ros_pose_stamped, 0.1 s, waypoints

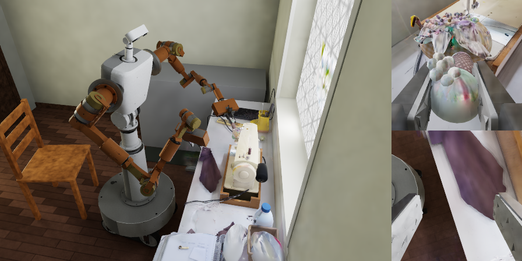R 388 -114 248, 6 41 -91, 99 -15 0, 42. L 483 293 176, 63 -61 -48, -69 -72 0, 19. Camera 791 -1241 1163, -28 78 -56, 94 34 0
right_pose: {position: {x: 0.3877, y: -0.1141, z: 0.2478}, orientation: {x: -0.741, y: -0.637, z: -0.160, w: 0.139}}
right_gripper: {position: 0.0418}
left_pose: {position: {x: 0.4830, y: 0.2931, z: 0.1758}, orientation: {x: 0.797, y: -0.322, z: 0.475, w: 0.190}}
left_gripper: {position: 0.0190}

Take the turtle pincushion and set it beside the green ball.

right_pose: {position: {x: 0.3873, y: -0.1140, z: 0.2476}, orientation: {x: -0.738, y: -0.640, z: -0.159, w: 0.141}}
right_gripper: {position: 0.0417}
left_pose: {position: {x: 0.5692, y: 0.3204, z: 0.1604}, orientation: {x: 0.830, y: -0.205, z: 0.505, w: 0.123}}
left_gripper: {position: 0.0065}
